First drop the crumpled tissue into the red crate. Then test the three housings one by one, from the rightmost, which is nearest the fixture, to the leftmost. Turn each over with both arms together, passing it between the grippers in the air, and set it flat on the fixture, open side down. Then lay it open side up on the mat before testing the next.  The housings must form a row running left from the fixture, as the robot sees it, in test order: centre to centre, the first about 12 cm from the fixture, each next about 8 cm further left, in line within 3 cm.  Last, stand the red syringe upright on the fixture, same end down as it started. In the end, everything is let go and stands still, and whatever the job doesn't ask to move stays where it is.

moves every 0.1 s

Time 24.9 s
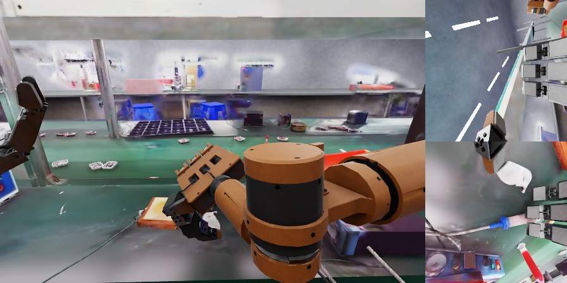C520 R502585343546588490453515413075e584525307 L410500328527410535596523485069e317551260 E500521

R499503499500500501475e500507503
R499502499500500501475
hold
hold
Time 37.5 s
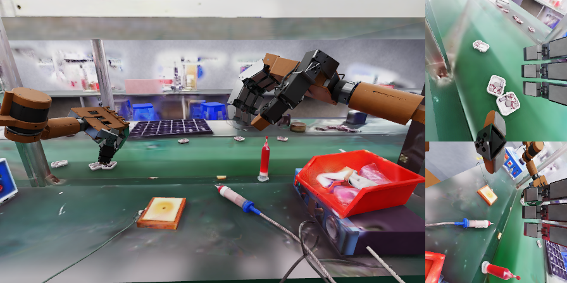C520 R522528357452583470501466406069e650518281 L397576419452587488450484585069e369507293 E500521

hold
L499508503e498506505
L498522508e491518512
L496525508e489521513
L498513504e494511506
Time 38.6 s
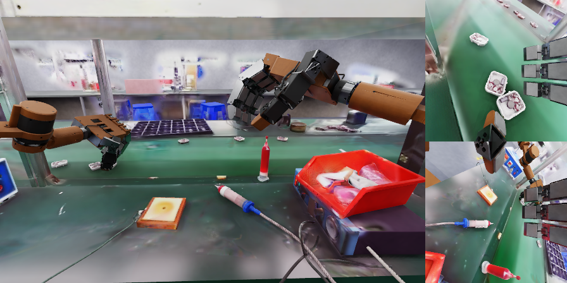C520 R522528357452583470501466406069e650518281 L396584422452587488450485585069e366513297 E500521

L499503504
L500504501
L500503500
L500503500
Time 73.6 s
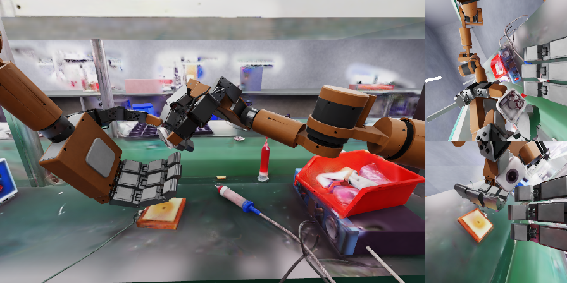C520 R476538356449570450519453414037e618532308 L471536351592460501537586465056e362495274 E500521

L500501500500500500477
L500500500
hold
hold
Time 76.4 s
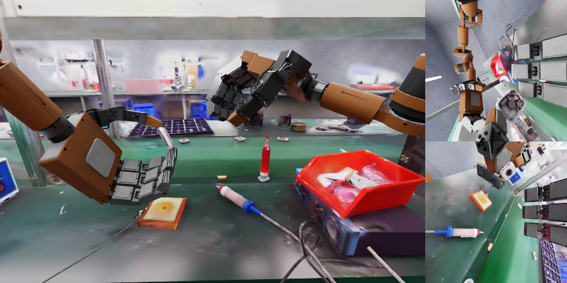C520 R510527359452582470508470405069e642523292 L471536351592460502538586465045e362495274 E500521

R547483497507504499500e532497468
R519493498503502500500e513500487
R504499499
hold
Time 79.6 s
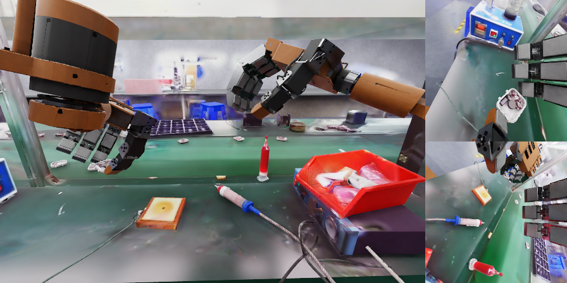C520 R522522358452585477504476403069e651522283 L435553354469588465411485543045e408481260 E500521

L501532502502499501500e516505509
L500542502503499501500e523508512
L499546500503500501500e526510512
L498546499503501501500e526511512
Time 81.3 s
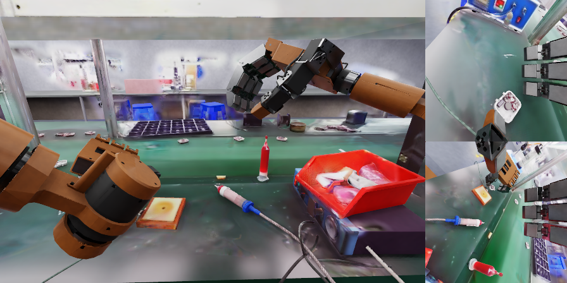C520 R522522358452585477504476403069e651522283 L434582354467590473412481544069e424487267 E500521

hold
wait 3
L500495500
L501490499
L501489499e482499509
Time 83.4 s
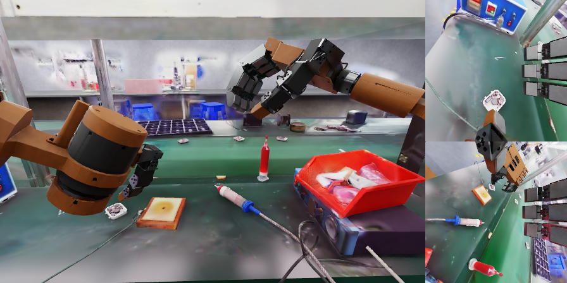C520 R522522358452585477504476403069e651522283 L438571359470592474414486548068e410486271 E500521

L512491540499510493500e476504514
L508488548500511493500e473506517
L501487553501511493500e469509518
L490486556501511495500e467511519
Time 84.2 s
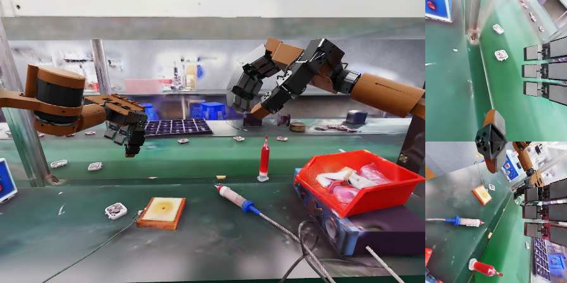C520 R522522358452585477504476403069e651522283 L425563404471595484432491572068e383495285 E500521

L440512540500507507500e467520514
L436519533498506508500e469521512
L438522524497505508500e473519509
L442524516497504507500e477517507
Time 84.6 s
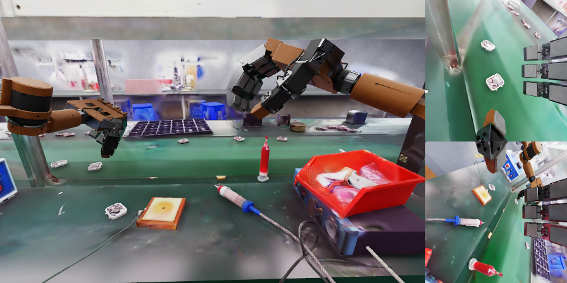C520 R522522358452585477504476403069e651522283 L398570417459590485439486578068e371502290 E500521

L450522510497503507500e481515505
L462519505497502506500e487511503
L478513502498501503500e492507502
L492505501e497503501
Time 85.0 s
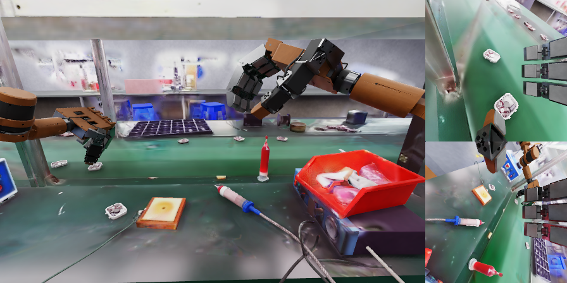C520 R522522358452585477504476403069e651522283 L385577419453587483442485580068e366506291 E500521

hold
hold
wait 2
L500508500e494507502
L499521501e484517507
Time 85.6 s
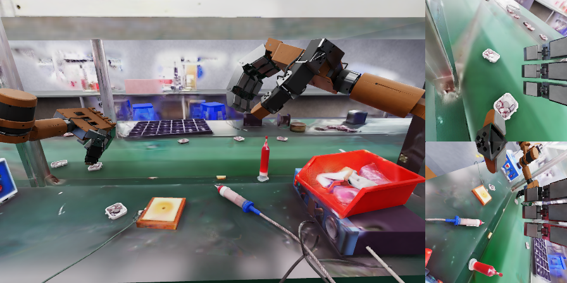C520 R522522358452585477504476403069e651522283 L385579419453586483443484580068e364508292 E500521

L499523501e484518507
L499512500e492509503
L499503500
hold
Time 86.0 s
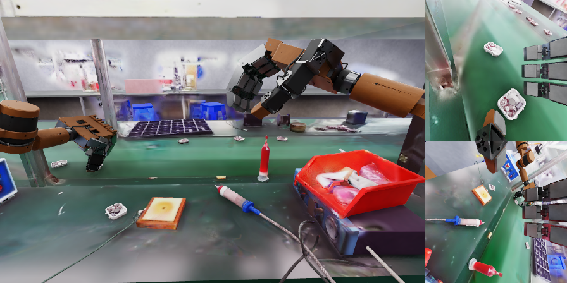C520 R522522358452585477504476403069e651522283 L384584419453586483443485581068e361512294 E500521

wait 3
L500501501
L500501502
L499502502
L499502502
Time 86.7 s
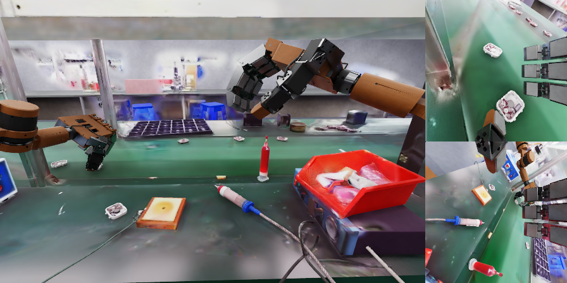C520 R522522358452585477504476403069e651522283 L384584420453587483442484580068e361512294 E500521

L499502502
L499501502
L500502501
L500503500
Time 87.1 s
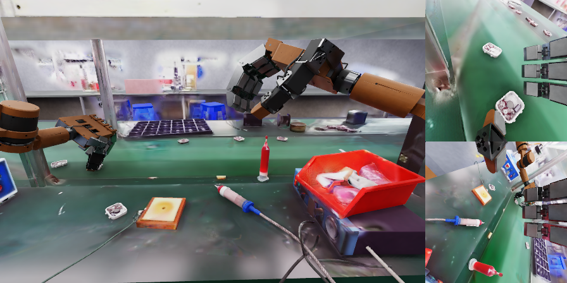C520 R522522358452585477504476403069e651522283 L384584420453587483443484580068e361513294 E500521

L500504500
L500503500
L499503500
L500503500
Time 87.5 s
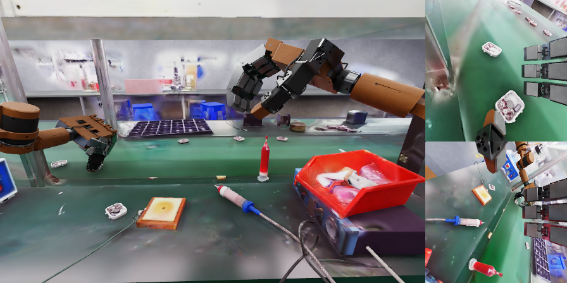C520 R522522358452585477504476403069e651522283 L384585421453587483443484580068e360514294 E500521

L500503500
L500502500500500500477
L500502500500500500477
hold
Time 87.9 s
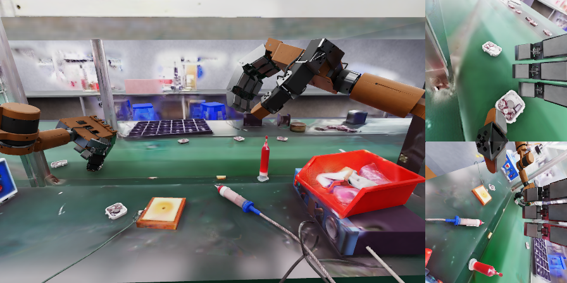C520 R522522358452585477504476403069e651522283 L384585421453587483443484580045e360514295 E500521

hold
hold
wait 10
L500494500
L500488500
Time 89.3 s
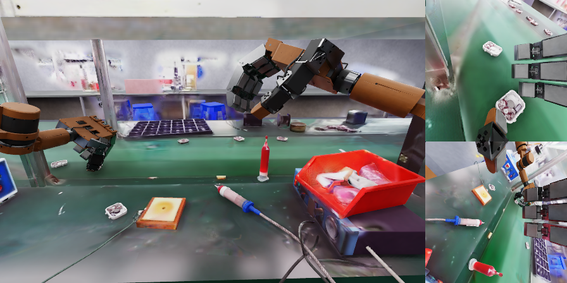C520 R522522358452585477504476403069e651522283 L384585420453587483442485580045e360514295 E500521

L500487500
L500487500
L500487500
L501488500
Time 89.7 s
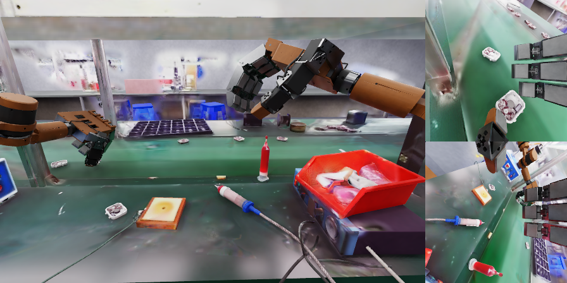C520 R522522358452585477504476403069e651522283 L383580420453586483443485580045e364509293 E500521

L501488500
L500487500
L500488500
L500494500
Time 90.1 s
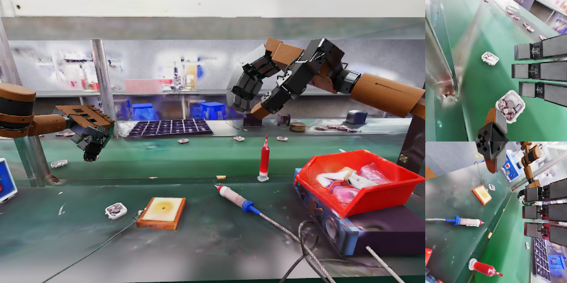C520 R522522358452585477504476403069e651522283 L383575420453586483443484580045e368506291 E500521

hold
hold
hold
L502500500500500498500e499501500
L508499498500498494500e498500499
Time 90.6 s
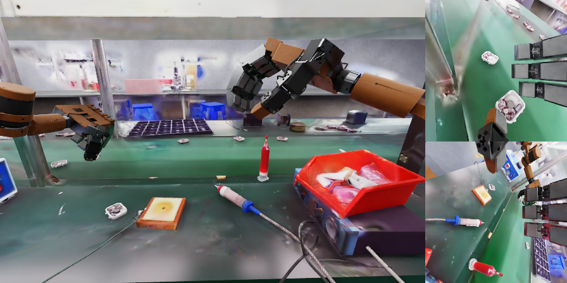C520 R522522358452585477504476403069e651522283 L384574420455587482442486580045e368506291 E500521

L516498496499497489500e498500498
L523496494499495484500e498499497
L530495491498493479500e497498496
L536492489497493475500e496498495
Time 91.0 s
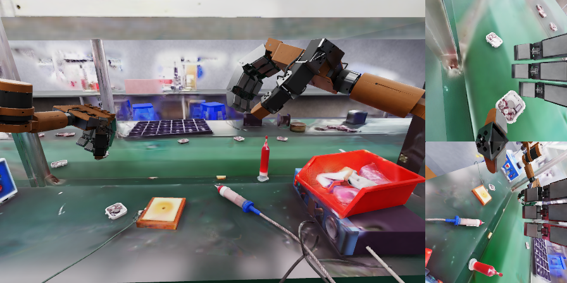C520 R522522358452585477504476403069e651522283 L396572417482596477434505575045e367505290 E500521

L542490486496492470500e496497494
L545487484495490468500e496497494
L548483482493490467500e496497494
L550480478491489465500e495496493
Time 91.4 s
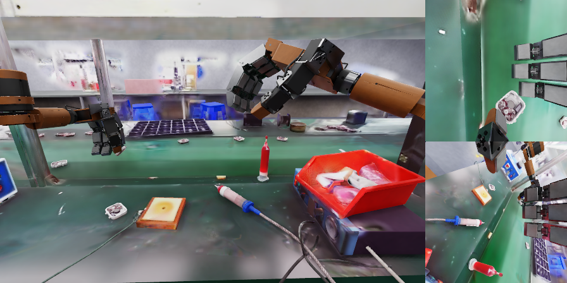C520 R522522358452585477504476403069e651522283 L413567411526592471434539565045e365504288 E500521

L551477475489489463500e495496492
L550475472487489463500e495496492
L548475469485488464500e495496492
L546474467484488465500e495496491
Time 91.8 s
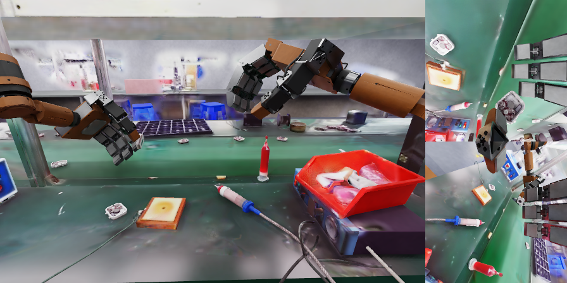C520 R522522358452585477504476403069e651522283 L438555397580550466463585539045e363501284 E500521

L542475464482489467500e495497491
L539477462480490470500e495497491
L536479460479491472500e495497492
L532482459479491475500e495497492
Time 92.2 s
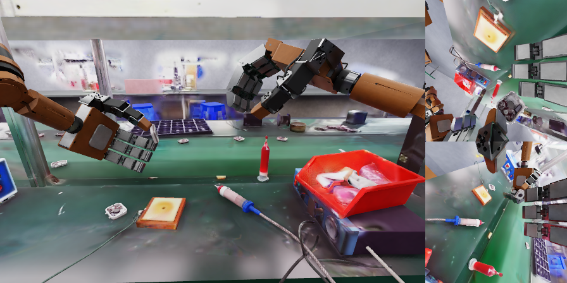C520 R522522358452585477504476403069e651522283 L454545381596500473502600507045e361500280 E500521

L528485458479492478500e496497492
L525488457479493481500e496497492
L522491459480494485500e497498493
L518493461481495487500e497498494
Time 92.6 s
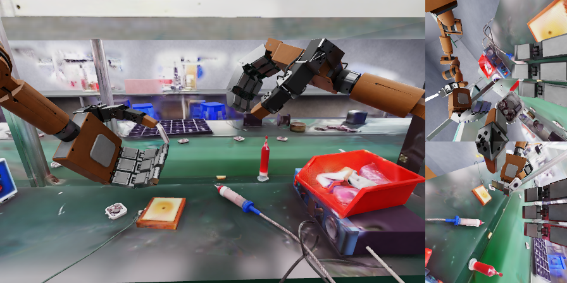C520 R522522358452585477504476403069e651522283 L464540363594468489530593479045e359499277 E500521

L515495464483496490500e497499494
L512497468485497492500e498499495
L509498474488498494500e498499496
L506499480492499496500e499500497
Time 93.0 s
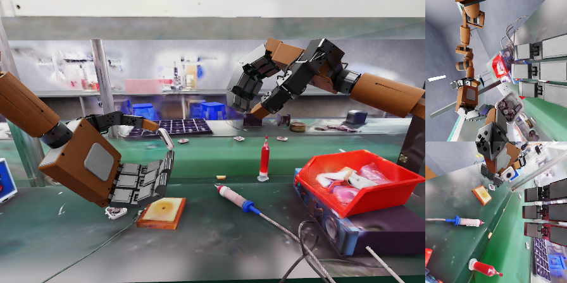C520 R522522358452585477504476403069e651522283 L469538351590456501541583462045e358498275 E500521

L503500488495499498500e499500498
L501500496e500500500
hold
hold
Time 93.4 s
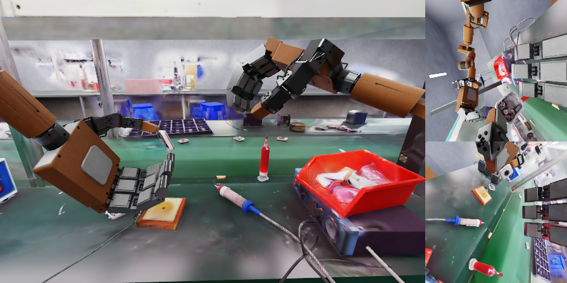C520 R522522358452585477504476403069e649522284 L469538349590456503542581460045e358498275 E500521

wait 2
R491502501498500500500e494499505
R469508503494498501500e478496518
R444517502489496502500e459495531
R427525497486495502500e445497537
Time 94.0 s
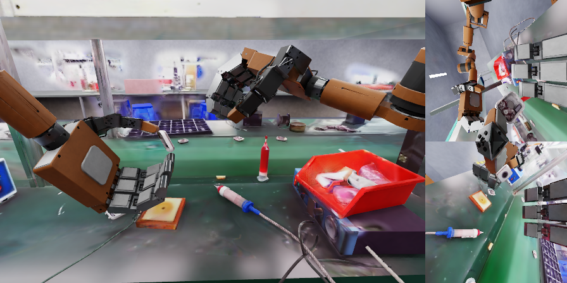C520 R509525360451582469507468405069e641520291 L469538349590456503542581460045e358498275 E500521

R422529491485495502500e441501535
R432528488486496501500e446505528
R455520489491497500500e464505517
R482508495496499500500e486502506
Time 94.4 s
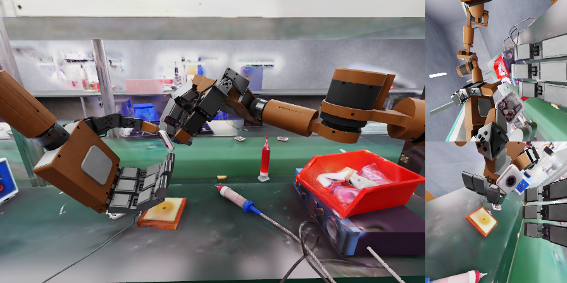C520 R481536355453573450514450414069e620521303 L469538349590456503542581460045e358498275 E500521

R497502499
hold
hold
hold
R495503500499498501500e497508505
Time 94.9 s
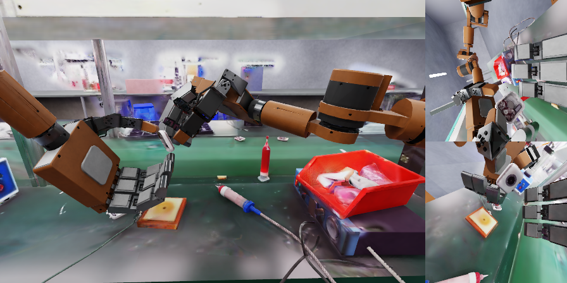C520 R481536355453572450514450415069e619522303 L469538349590456503542581460045e358498275 E500521

R486509499497496503500e492518512
R484511498496495504500e490519513
R492507499498497502500e495510506
R498502499
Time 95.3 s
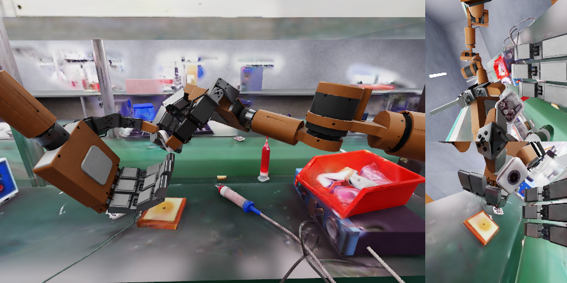C520 R476540354453568444520447418069e617528307 L469538349590456503542581460045e358498275 E500521

hold
hold
hold
R500501500500500500469
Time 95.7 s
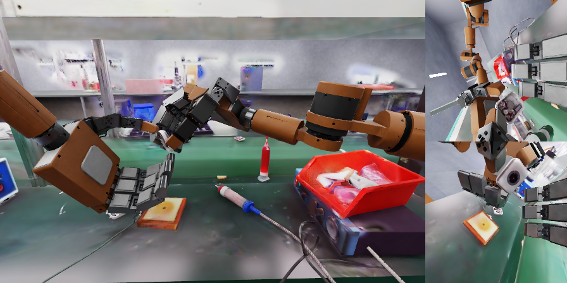C520 R476539354453568444521447418052e617528307 L470538349590456503542582460045e358498275 E500521

R500501500500500500469
hold
hold
hold
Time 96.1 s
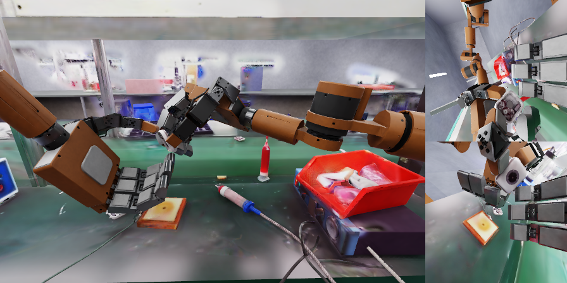C520 R476539354453568444521447418037e617528307 L470538349590456503542581460045e358498275 E500521

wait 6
L500500500500500500526
L500500500500500500526
L500501500500500500505
hold
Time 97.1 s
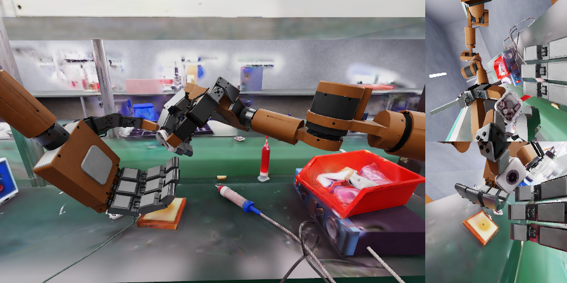C520 R476539354453568444521447418037e617528307 L469538349590456503542581460068e358498275 E500521

hold
hold
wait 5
L493498495500501501500e494502496
L474494480499504503500e477510488
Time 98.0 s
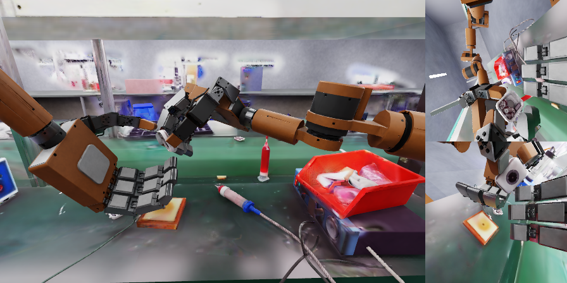C520 R476539354453568444520447418037e617528307 L467537347590457502540582459068e355500273 E500521

L453492462497508504500e458521480
L443494449495511505500e450531476
L443496443495513504500e452536477
L452500447496512503500e460536481
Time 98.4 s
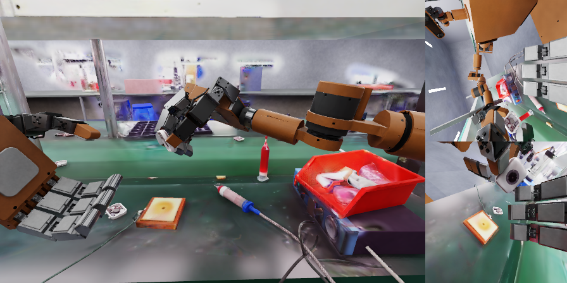C520 R476539354453568444521447418037e617528307 L444535325592463488526581448068e337510265 E500521

L470501464498508501500e475526488
L489501487e490511495
L498500498
hold
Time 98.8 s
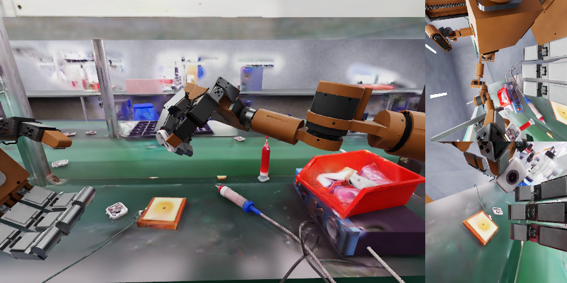C520 R476539354453568444521447418037e617528307 L439536319592463484523581446068e332516262 E500521

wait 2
R500501500501501499500e500500500
R499504501502501498500e498500500
R496507502502500496500e495500501
R495511503504501494500e492499501
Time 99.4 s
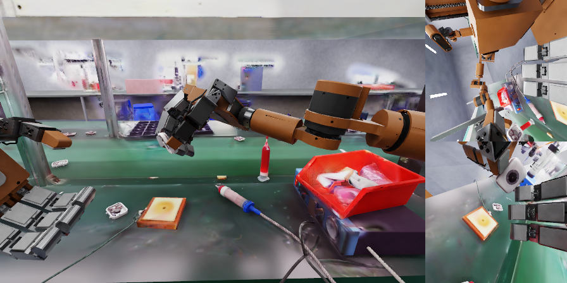C520 R476541356455572447517449416037e616527307 L439536319592463484523581446068e332516262 E500521

R494513503505501493500e490498501
R493517504507501490500e488498501
R492519505507502489500e486497501
R492520505508501488500e484497501
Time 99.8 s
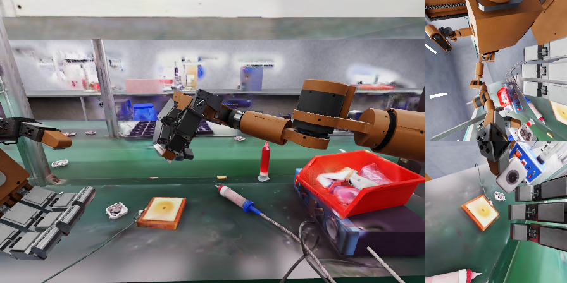C520 R473549358466584457508457410037e610526308 L439536319592463484523581446068e332516262 E500521

R493521505509501487500e484497501
R493522504509501486500e482497500
R494522504509500485500e481497500
R494522503510500485500e481497500
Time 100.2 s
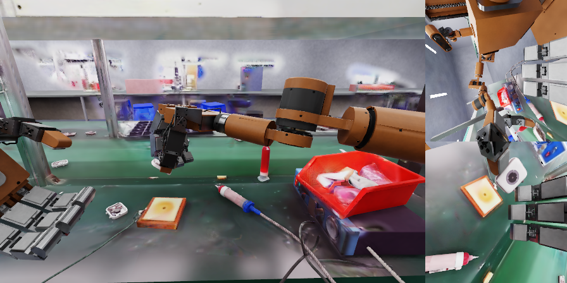C520 R470558361486594470499470405037e603525308 L439536319592463484523581446068e332516262 E500521

R495521503510499484500e480498499
R496520502510499484500e480498499
R496518501509498485500e481498498
R498516502510498484500e481498497
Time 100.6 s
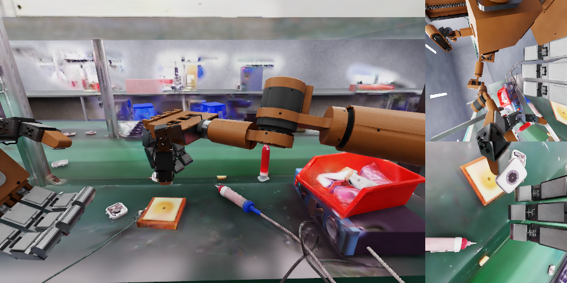C520 R469566363510599486495486401037e595524307 L439536319592463484523581446068e332516262 E500521

R498515500509498485500e482498497
R498513500509497486500e483498497
R498511500508497487500e484499497
R499509500507497488500e486499497
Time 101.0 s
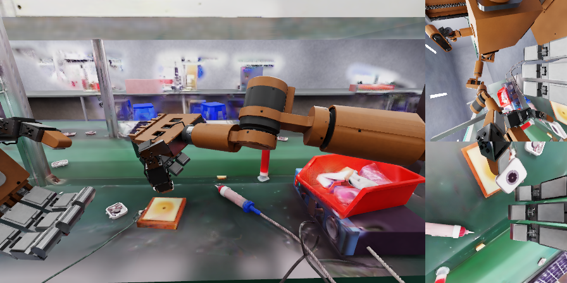C520 R469571364531595500498501400037e588523306 L439536319592463484523581446068e332516262 E500521

R498507499506497490500e487499497
R498506499506498492500e489500498
R500505499505498493500e492500498
R500503499503498494500e493500498
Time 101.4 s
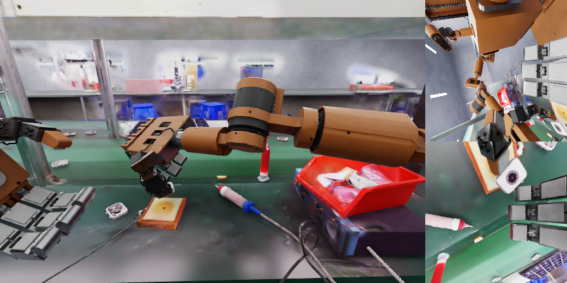C520 R469573364542591509502509400037e584523305 L439536319592463484523581446068e332516262 E500521

R499502499501499497500e496501499
R499502499e498501500
hold
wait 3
R501506500501499500500e502503502
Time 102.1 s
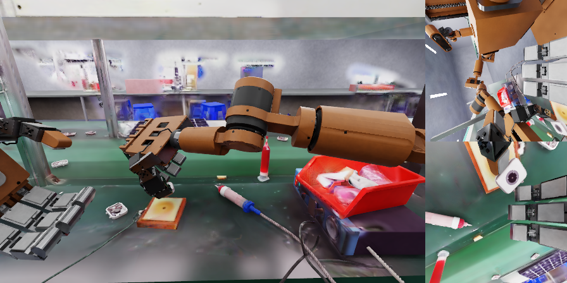C520 R468573364543590510503510401037e583523305 L439536319592463484523581446068e332516262 E500521

R502517500501498501500e507508506
R502519501501498502500e508510507
R501510501e504506504
R501502501
